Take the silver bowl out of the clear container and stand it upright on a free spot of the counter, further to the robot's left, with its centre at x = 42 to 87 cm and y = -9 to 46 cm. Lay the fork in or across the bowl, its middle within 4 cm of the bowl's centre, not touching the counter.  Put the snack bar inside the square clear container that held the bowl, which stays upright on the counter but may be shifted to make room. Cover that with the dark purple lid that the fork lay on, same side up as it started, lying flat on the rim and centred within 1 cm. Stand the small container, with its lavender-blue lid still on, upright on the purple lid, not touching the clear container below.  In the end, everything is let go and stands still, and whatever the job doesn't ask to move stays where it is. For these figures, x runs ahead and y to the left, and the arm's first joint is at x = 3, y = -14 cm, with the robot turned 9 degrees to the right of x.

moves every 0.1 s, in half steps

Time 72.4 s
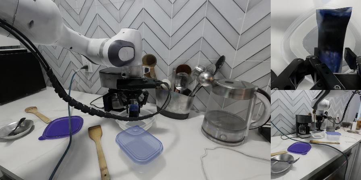C521 R496582386499600501400499495050e418492297

R512528521
R511524519
R511518519
R509516518
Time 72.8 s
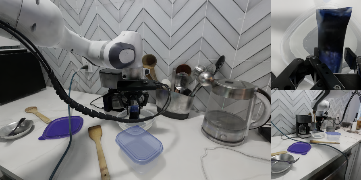C521 R496584386499600501400499495050e418493298

R509514518
R509514518
R510512516
R510508512
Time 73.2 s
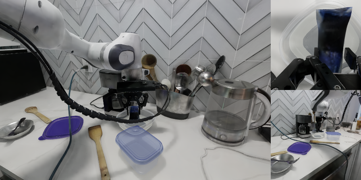C521 R497585388501600500400501495050e418493299

R510504507
R508500502
R507498499
R504496497
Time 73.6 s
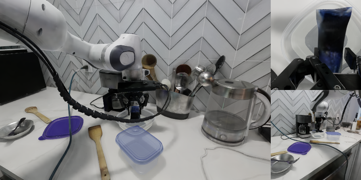C521 R498586389502600500400502495050e419495300

R500496496
R498498495
R497500496
R495500496
R495500496
R495500496
R495500496
R495500496
R495500496
R495500496
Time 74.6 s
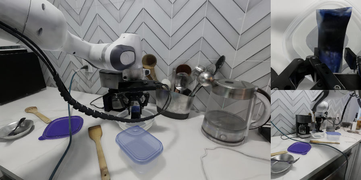C521 R498586389502600500400502495050e419495300

R496500498
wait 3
R501502503
R504506506
R505508507
R505512507
R505518507
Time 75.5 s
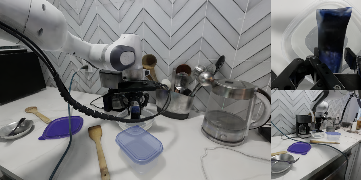C521 R498586388502600499400502495050e419495300

R505522507
R507524508
R506522510
R508522511
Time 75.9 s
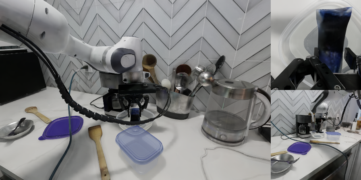C521 R497589388501600498400501495050e419496301

R508522511
R510522512
R510522512
R510524512504500495490
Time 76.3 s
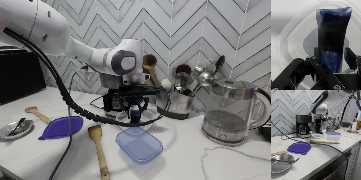C521 R497591388500600498400500495050e420496301

R510524512504500495490
R508526511
R508526511
R509524509
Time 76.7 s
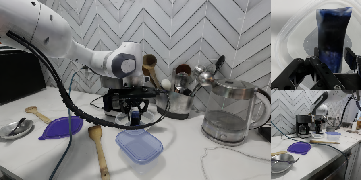C521 R497593388501600498400501495050e420497301

R509524509
R509524509
R509522509
R508524511
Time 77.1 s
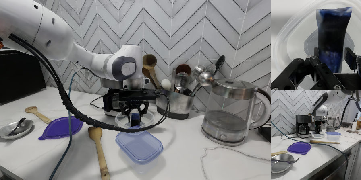C521 R497596388501600498400501495050e420498302

R508524511
R508524511
R509524509
R500500500500500500490
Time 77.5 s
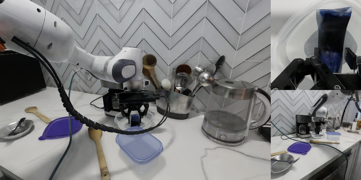C521 R497598388501600498400501495050e421498302

R500500500
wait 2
R506500501500498500490
R512500503500494500490
R515500505500492500490
R522500506500490500490
R527500509500490500490
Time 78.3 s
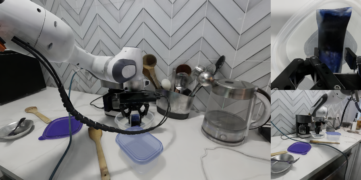C521 R498598388501600498400501493050e421498302

R529500510500490500490
R532502511500490500490
R532502511500488500490
R532502511502490501490
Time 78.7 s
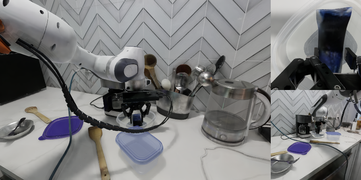C521 R500597389501600498401501489050e422500303

R534502512502488501490
R534502512502488501490
R533502514502490501490
R533502514502490501490
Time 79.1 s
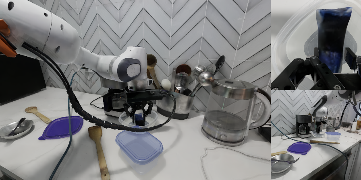C521 R503597389501600498401501484050e423502304

R532502516502488501490
R531504513502488501490
R525504512502492501490
R522504511
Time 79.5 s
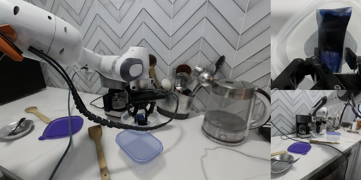C521 R505598390501600497402501481050e425504305

R517502511
R513502509
R513500509
R513502506
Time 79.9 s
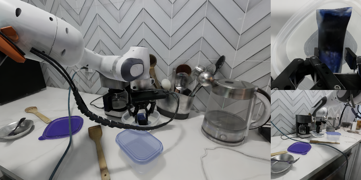C521 R506597390501600497402501480050e425505305

R511502505
R507502504
R503502504
hold
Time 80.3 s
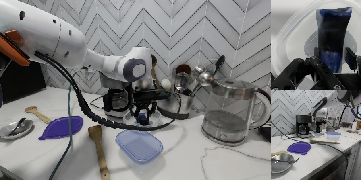C521 R507598391501600498402501480050e427506305

hold
hold
hold
hold
hold
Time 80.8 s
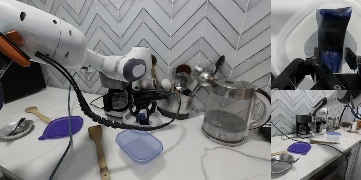C521 R507598391501600499402500479050e427506305

R499500497500500500516
R499500497500500500516
R499500497500500500516
R499500497500500500510
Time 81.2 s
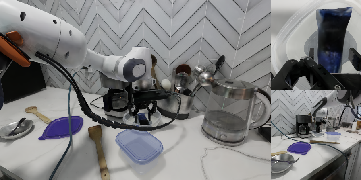C521 R507598391501600499402500479065e427506305

hold
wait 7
R499474497
R499450497
R495422493
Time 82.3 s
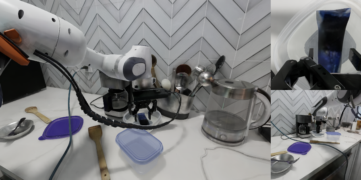C521 R507595391501600498402501479066e426505304

R491404491
R485400481
R477402473
R466412465
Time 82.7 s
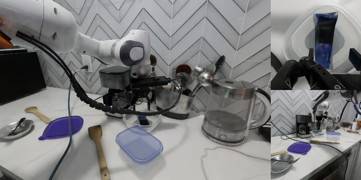C521 R506581389502600499402501479066e423500301

R455420460
R436438458499486502470
R420450459499474502470
R404470464499460502474
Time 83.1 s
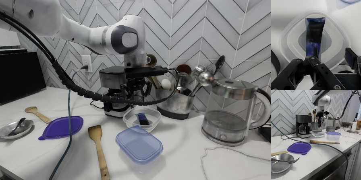C521 R499571384501600498404501472047e418492296

R392484470499454502483
R391492473502450501493
R393498477503450499500
R396500476504450497500
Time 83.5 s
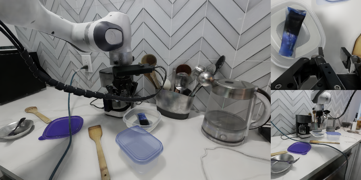C521 R484569381499600497414498450036e410484290

R398500477504450495500
R399500479504450495500
R399500479504450495500
R401500480504450495500
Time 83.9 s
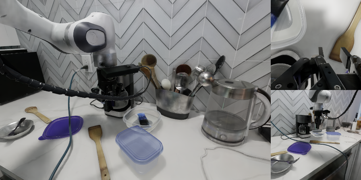C521 R469570378499600497429497430036e402478284

R402502481506450496500
R401502483506450496500
R401504485505450498500
R400504487507450499500
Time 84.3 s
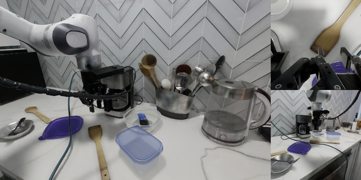C521 R455571374500600496450496414036e394474278

R401502489509450500500
R401502489509450500500
R400502491508450502500
R397502492508450502500
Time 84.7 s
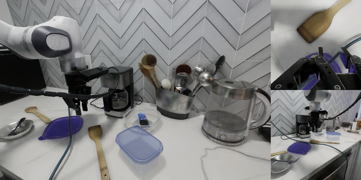C521 R441573371501600495474496404036e388472272

R398500495510452503500
R398500495510452503500
R399500493510452503500
R402504495510450503500
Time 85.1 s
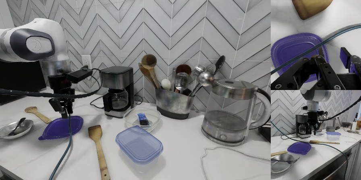C521 R427574369501600495499495400036e382471267

R406510496510448503500
R422532500510462503500
R438552503510474503500
R461572508510488503500
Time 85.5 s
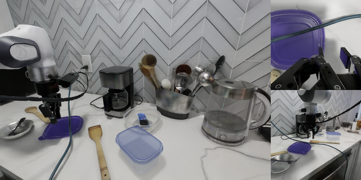C521 R416580366502600496519496402036e379470264

R476578513510494503500
R487560518509498504500
R491554522507500504500
R491548527507500504500
